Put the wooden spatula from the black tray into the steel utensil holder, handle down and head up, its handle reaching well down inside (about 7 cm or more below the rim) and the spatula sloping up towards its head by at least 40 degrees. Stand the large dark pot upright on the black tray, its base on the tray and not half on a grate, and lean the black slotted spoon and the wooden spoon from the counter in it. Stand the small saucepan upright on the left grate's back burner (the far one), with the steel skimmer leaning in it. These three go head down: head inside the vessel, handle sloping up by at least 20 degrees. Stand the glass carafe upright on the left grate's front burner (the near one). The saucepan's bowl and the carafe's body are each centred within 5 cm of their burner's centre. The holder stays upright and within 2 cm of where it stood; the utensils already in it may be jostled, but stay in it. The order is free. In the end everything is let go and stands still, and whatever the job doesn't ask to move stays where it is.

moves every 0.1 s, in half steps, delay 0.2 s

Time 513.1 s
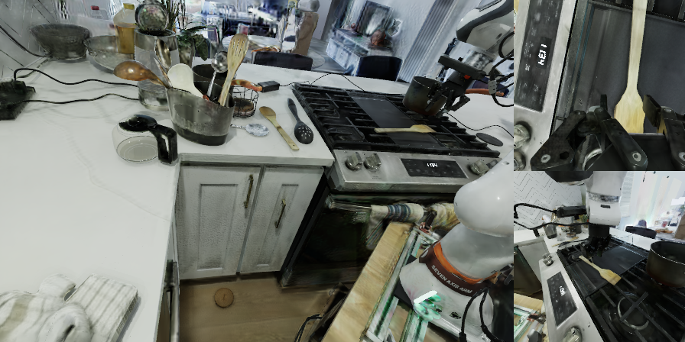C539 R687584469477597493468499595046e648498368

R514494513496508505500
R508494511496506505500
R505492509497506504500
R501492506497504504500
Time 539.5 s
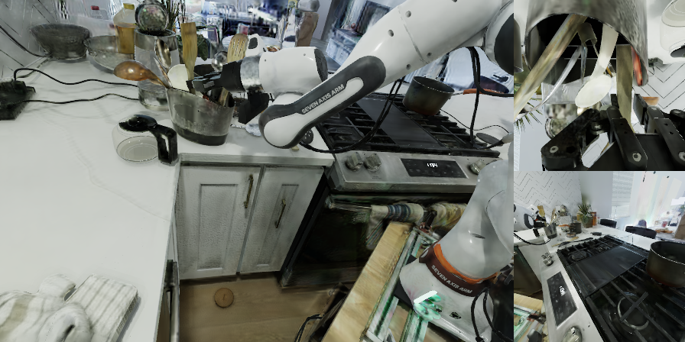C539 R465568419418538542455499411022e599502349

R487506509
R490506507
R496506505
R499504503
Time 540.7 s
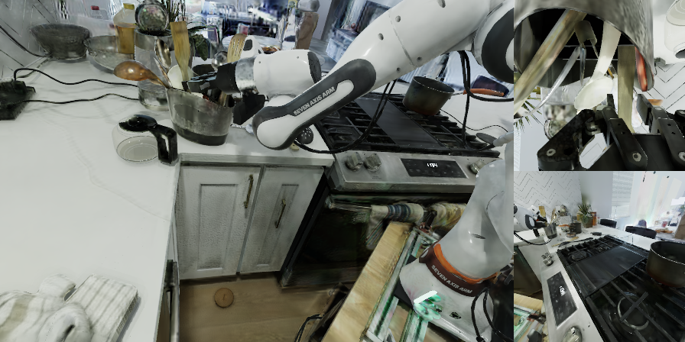C539 R463571420418538543454500411040e597504349

R504482498
R504482498
R504484498
R504488498
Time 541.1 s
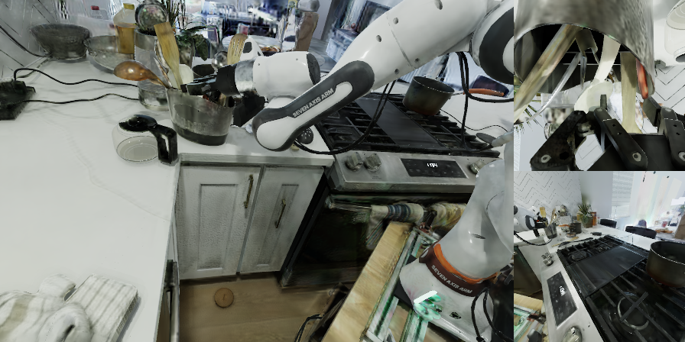C539 R463570420418538543454500411046e596504349

R504496498
R504502498
R504506498
R509502495
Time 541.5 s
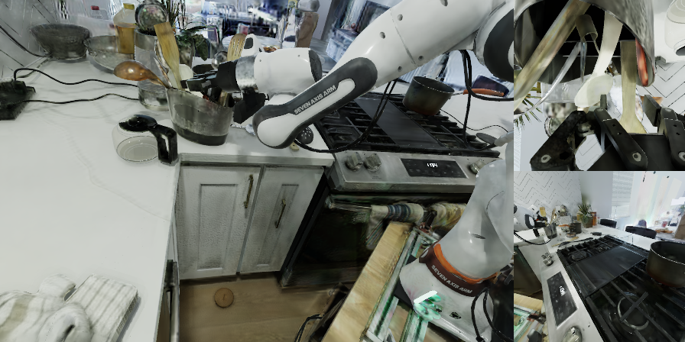C539 R463568420418537543454500411046e597504349

R513498491
R526486486
R539476479
R557462467499500498500
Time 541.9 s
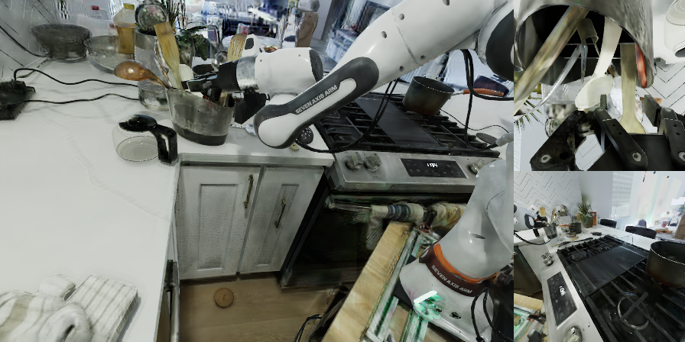C539 R465568420418538543454500411046e600502348

R573452459497500495500
R589442450492500486500
R601436442489498479500
R612426438483498468500
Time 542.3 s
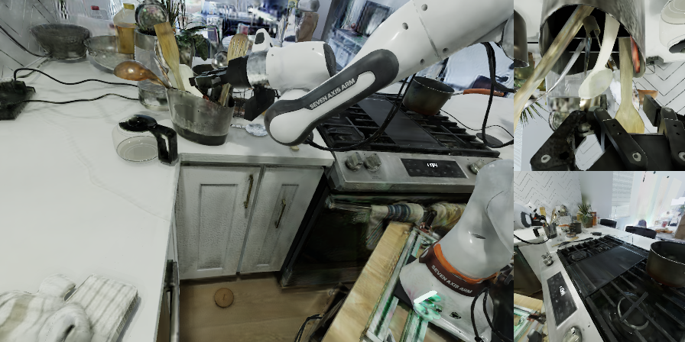C539 R473562416419541542454500411046e610496344

R619420434479498461500
R619424446478500459500
R614430460479502461500
R601456498483508468516
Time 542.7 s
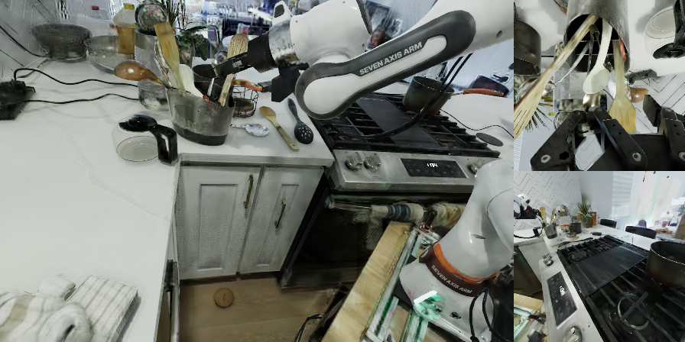C539 R486552409428558537454500411046e627490337

R583478533486512474516
R555504570492516481513
R535518595498520488500
R517524609501522493500
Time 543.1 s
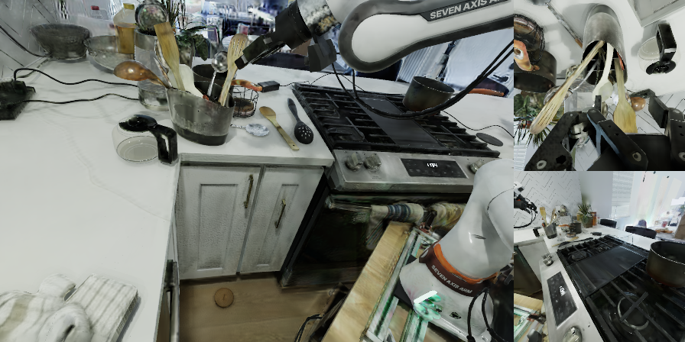C539 R502547408439572533450498413063e641488332

R499518589502516495500
R493516590501518497500
R490516596501520497500
R495518609501522497500
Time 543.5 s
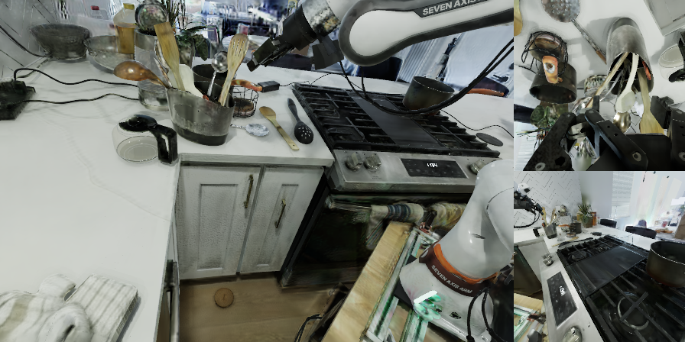C539 R507552420445575537443499418063e640488334

R493514597502520499500
R492516600502522499500
R493516601502522499500
R492516604502522499500
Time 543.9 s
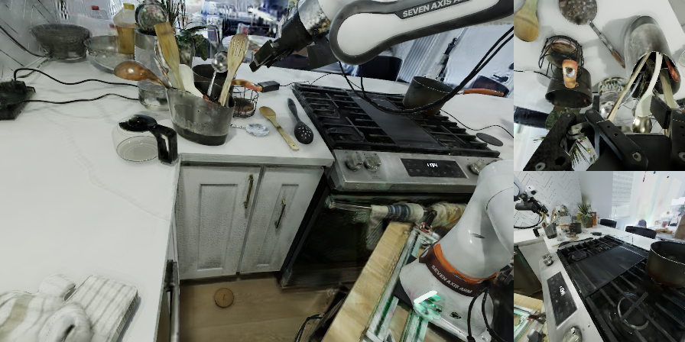C539 R510555431449576540437499422063e635489336

R490514596504520498500
R488512588504518498500
R487508577503516501500
R485506569503514501500
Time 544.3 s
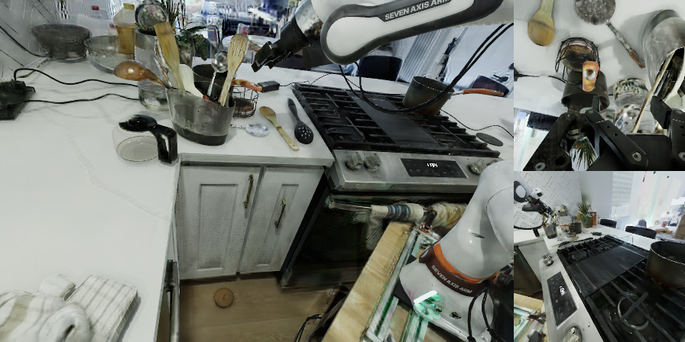C539 R512558441453577543432499427063e631489339

R486504564503514501500
R485502558503512501500
R484502551503512501500
R483502550503510501500
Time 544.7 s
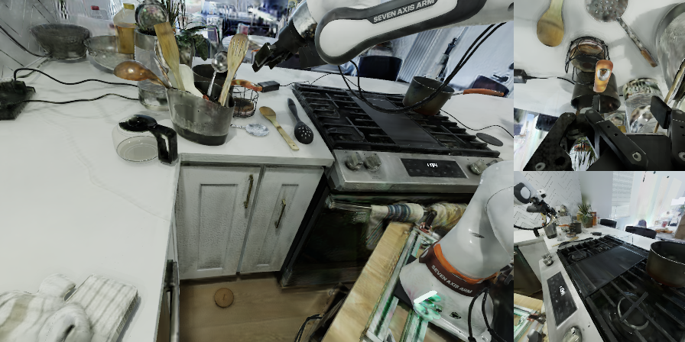C539 R513560446455577545429499429063e628490341

R485502549503510501500
R485502549503510501500
R485500544503510501500
R484498538503508501500
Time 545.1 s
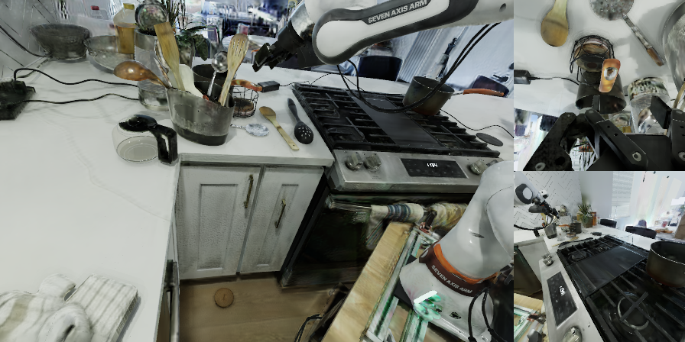C539 R514560448456578545428500431063e627490342

R482496534503508501500
R482496530503508501500
R482496530503506501500
R484496529503506501500
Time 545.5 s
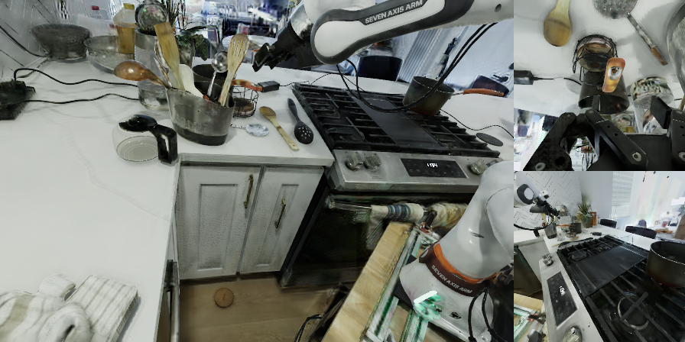C539 R513561450457578546427499432063e626491343

R485498526503506501500
R490500519
R492500511
R497500504
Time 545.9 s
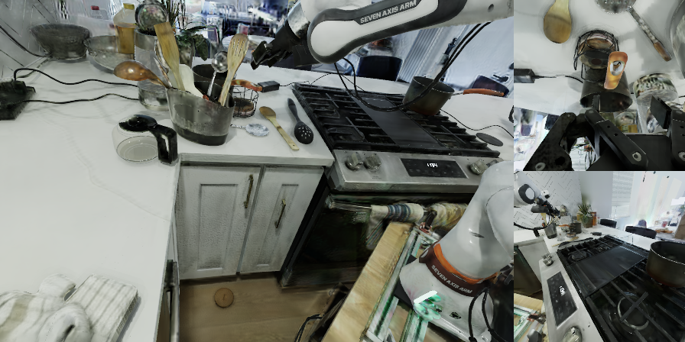C539 R512561453458577547425500434063e624491344

hold
R504496498
R504496495
R504498495
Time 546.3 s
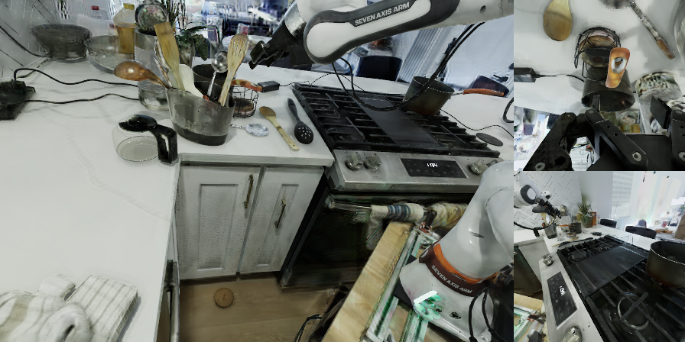C539 R511560454458577548425500434063e623492345

R504498495
R504498495
R504498495
R504498495
R504498495
R504500495
R504502495
R504504495
R503504496
R501502497
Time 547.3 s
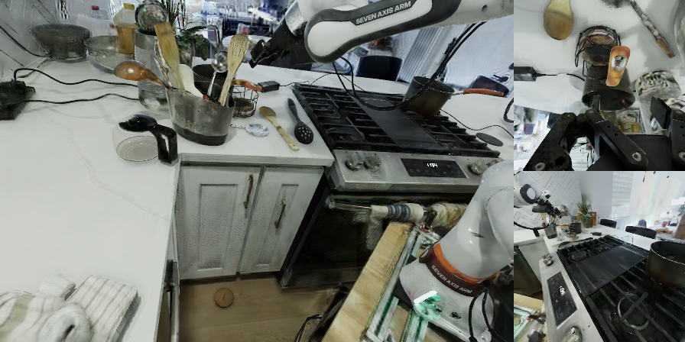C539 R511560454458577548425500434063e623491345

hold
hold
hold
R495506503503498501500
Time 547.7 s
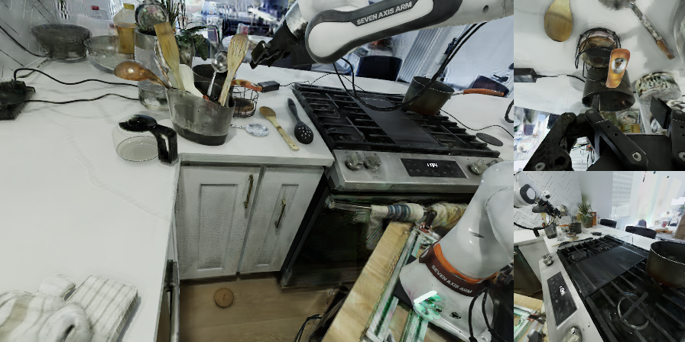C539 R512561453458577548425500434063e623491345

R491512509504498503500
R480528522507498505500
R470544534511500508500
R459564551515500510500
R451578562516500512500
R460564553512502510500
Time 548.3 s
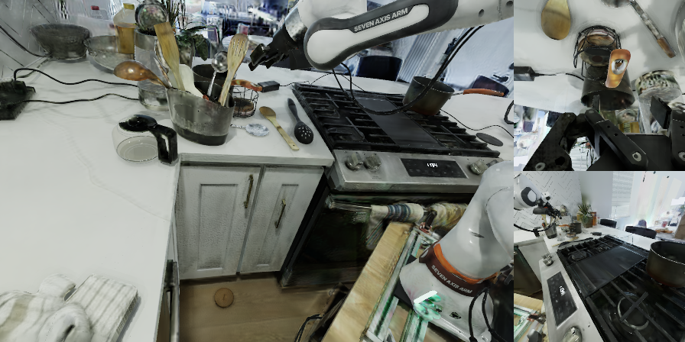C539 R509565456454573551425500433063e620493347

R458560554509502509500
R454552554509502509500
R449546557506502508500
R443548560504502507500
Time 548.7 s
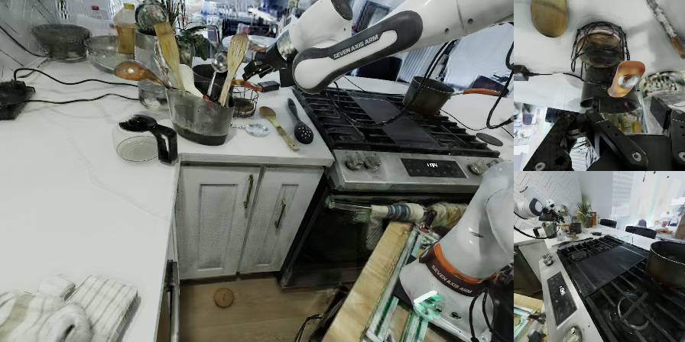C539 R506574461452569554426501433063e613496351

R442546560503502505500
R442544560
R446540556
R450536551
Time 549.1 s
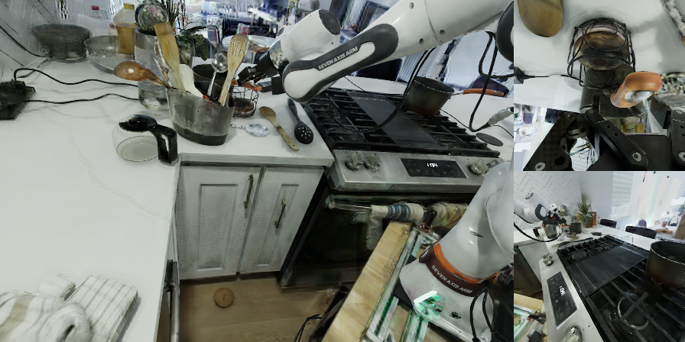C539 R501581466452568555425500434063e607501356

R455528544
R462522539
R467516531
R469512528
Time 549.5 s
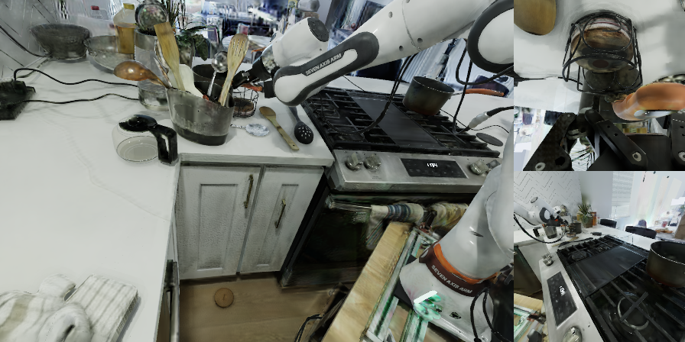C539 R498585470452568555425501434063e603504359

R474510523
R475508520
R478508518502500504460
R478508518502500504460
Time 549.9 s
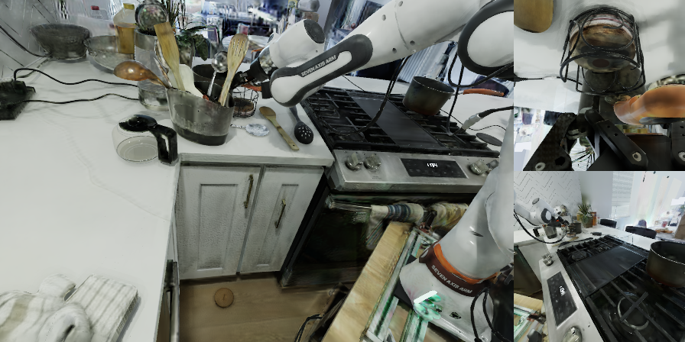C539 R497585471452568556425501434063e602505360

R479506516502500504460
R479506516502500504460
R481506515501500502461
R485506510501498502471
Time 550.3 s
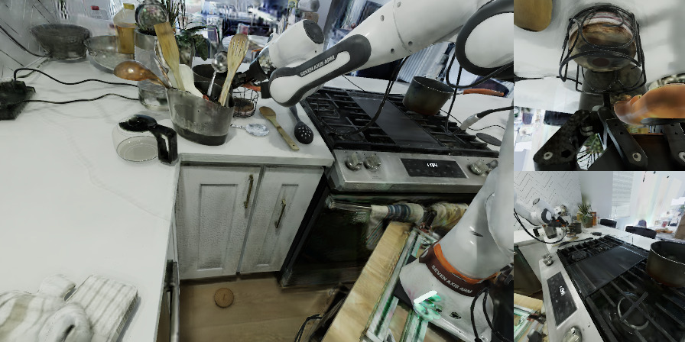C539 R496585472452567556425500434029e601506361

R492506506500500500472
R496506502500500500472
R502504499499500498472
R504504498
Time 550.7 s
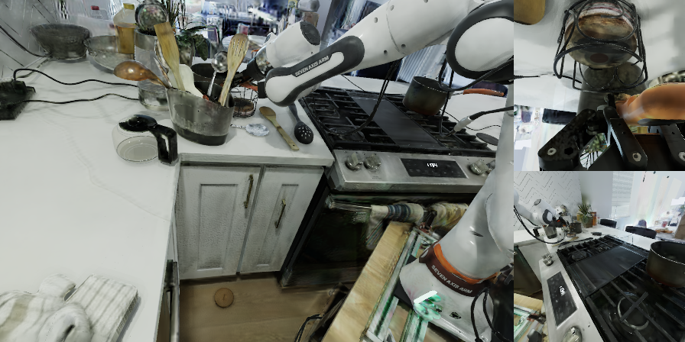C539 R494586474451566556425500434028e600507362

R504504498
R504504498
R504504498
R504500498498500501490
R506496499
R511484503497500506490
R514472506494500510490
R521458514495500512490
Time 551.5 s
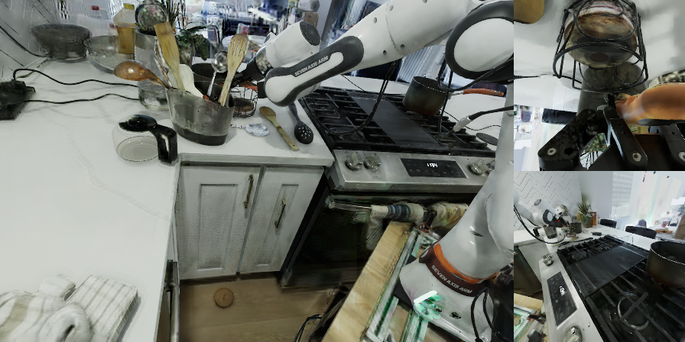C539 R494586474450566556425499434028e600508363

R526442520495500512490
R530430531498500508490
R531418540
R529406546503502501490
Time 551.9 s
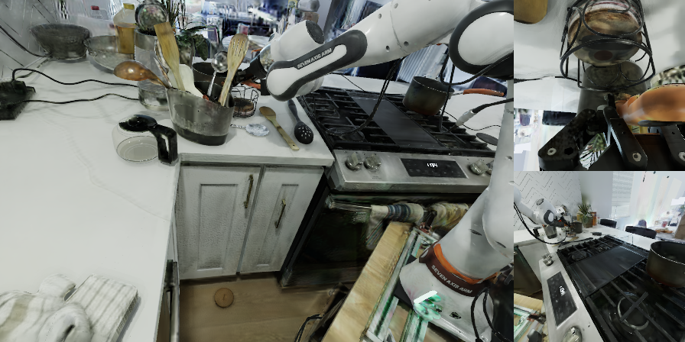C539 R497584477447566554425494434029e604507366

R524394549505504497490
R516378548507506496490
R512366548509508495490
R509364543509510495490
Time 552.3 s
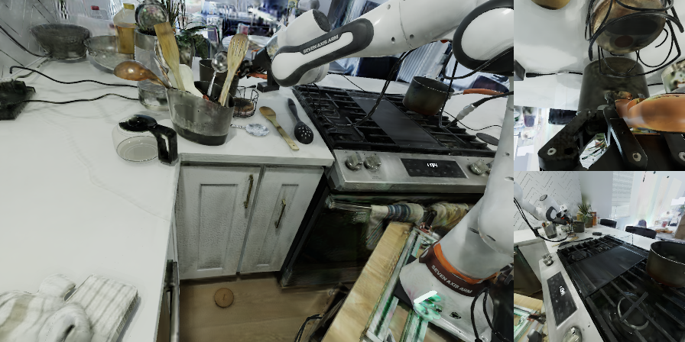C539 R502576486450568554423495436029e606507368

R507368539509512495490
R506388528508512498490
R504406520506510499490
R502428512505508502490
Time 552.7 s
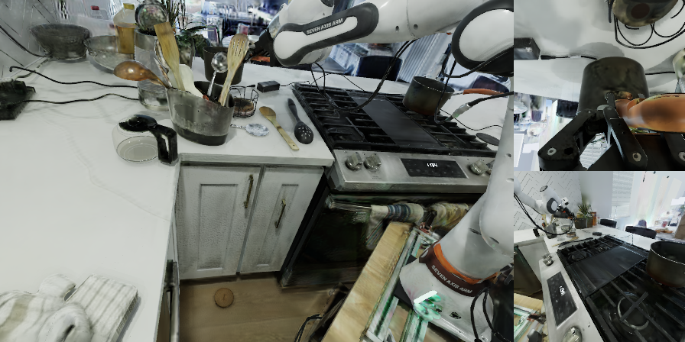C539 R503564492454569557421499438029e606507368

R501442506505508502490
R502450504505506502490
R502452504505506502490
R499452503506506503490
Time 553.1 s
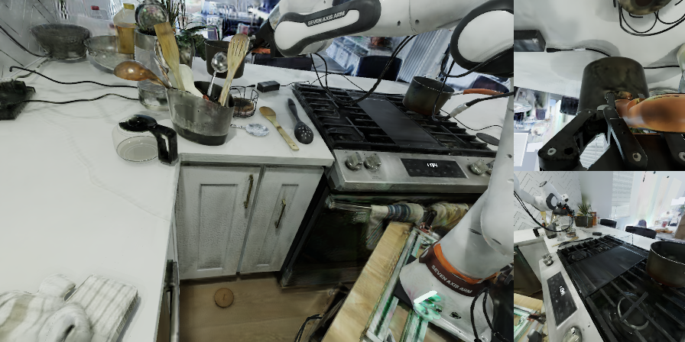C539 R503562492456569557421499439029e606507367

R500450504506506503490
R501456502506504503490
R502468499
R504482495
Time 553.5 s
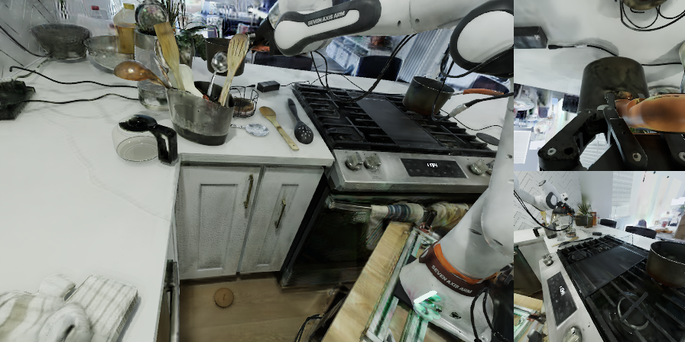C539 R502558493456567559420500440029e606506367

R504496495
R504504495
R504508495
R504508495
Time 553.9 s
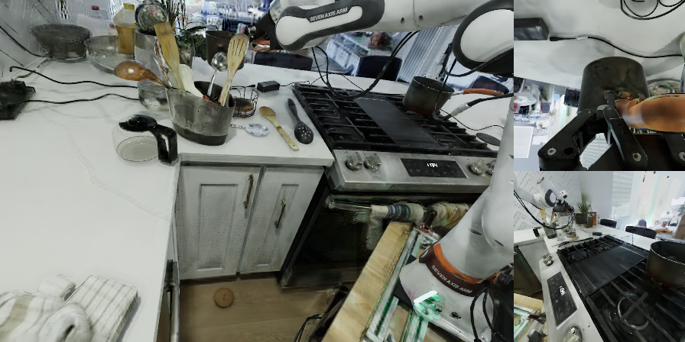C539 R503555493456567560419500441029e606506366

R504508495
R503506496
R503502496
hold
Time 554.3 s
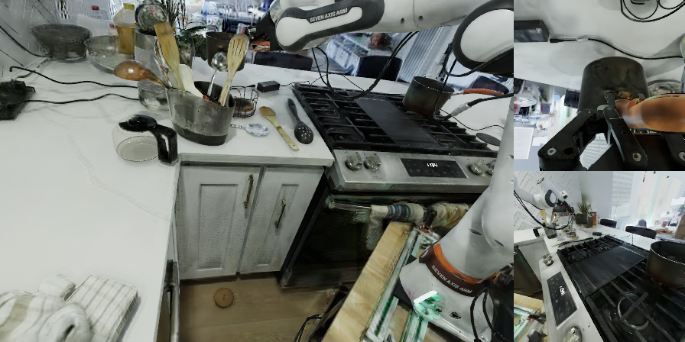C539 R503557493456567560419500441029e606506366

R502496499
R500496500
hold
hold
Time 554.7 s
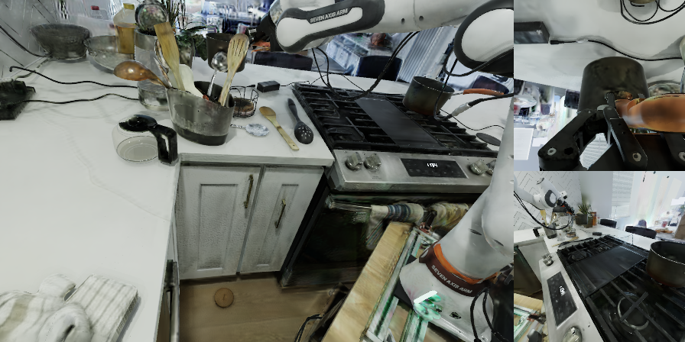C539 R503556493456567560419500441029e606506366

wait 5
R504498503500504500490
R508498502500506500490
R522496504500516500490
R533496503500524500490
R551494502500534500490
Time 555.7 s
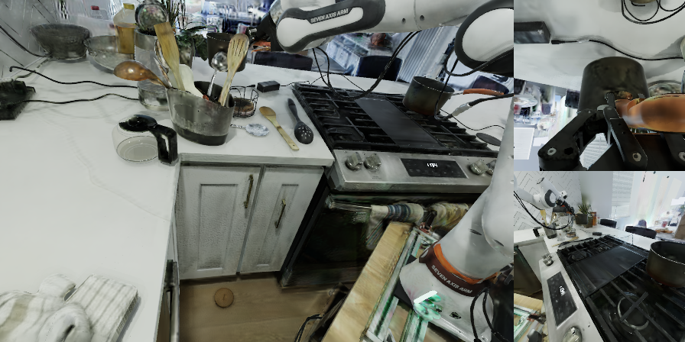C539 R504556493458567561418501442029e606505365

R564492500498542501490
R577492500498548501490
R585490498496552502490
R594492498496552502490
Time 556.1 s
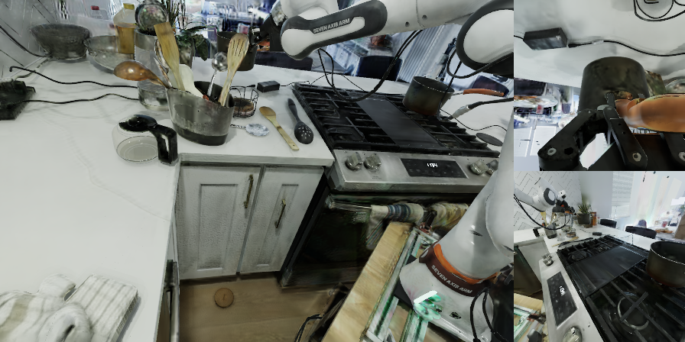C539 R512555495469566568409501458029e606504362

R601494498496552500490
R577496495497538499490
R580500496497534499490
R581502495499532498490
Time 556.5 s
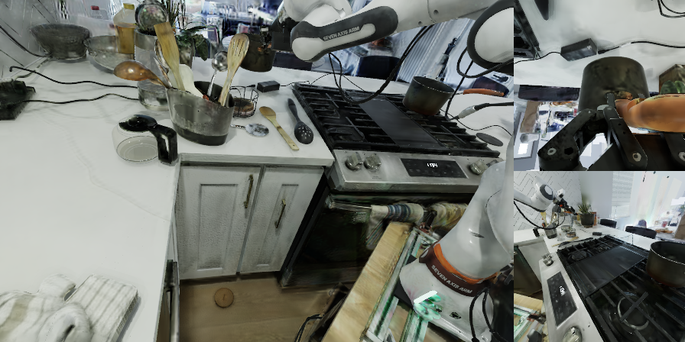C539 R526555496487567573402500482029e607501357

R581502495499530498490
R588502496499530498490
R595502495499530498490
R598502493499530498490
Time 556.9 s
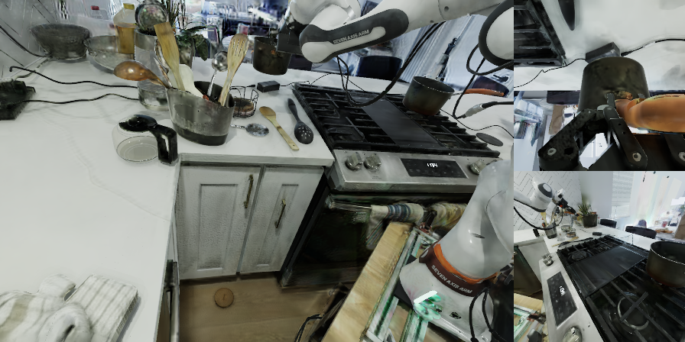C539 R536556496496567574400500495029e609499355

R603502493499530498490
R603502493499530498490
R600502492501528497490
R600504492501526497490
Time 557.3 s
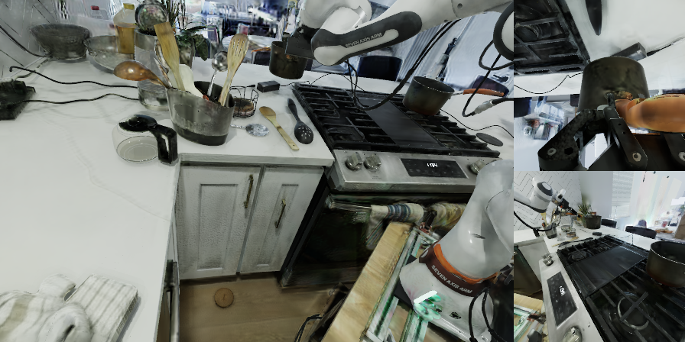C539 R552558497507567574401499511029e614497354

R599506490501524497490
R592506490501522497490
R592508490501518497490
R594510489501516497490
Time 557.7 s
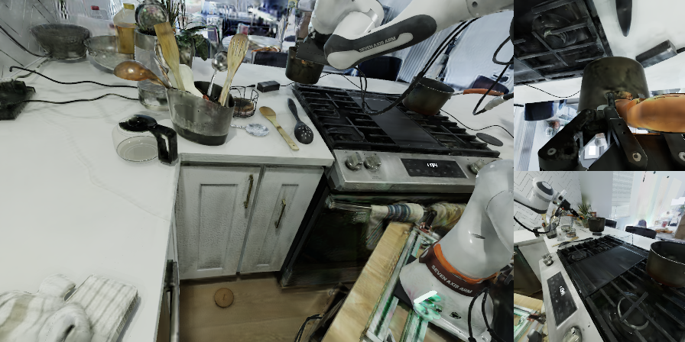C539 R565561497514567573402499520029e618495352

R585508489501512497490
R587510490501510497490
R587512490502508499490
R576508494502506499490
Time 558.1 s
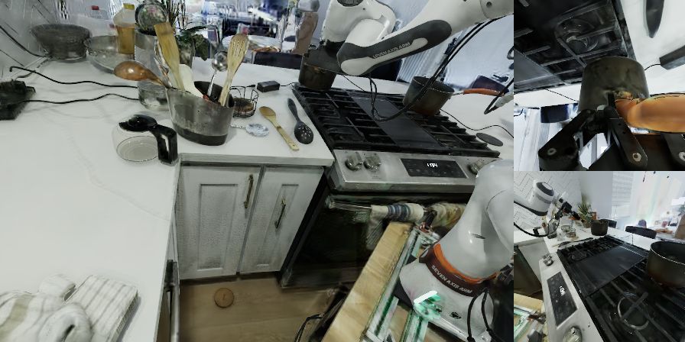C539 R578565496520568571404500527029e623493351

R575514496
R567516498
R556512500504502500490
R546514501
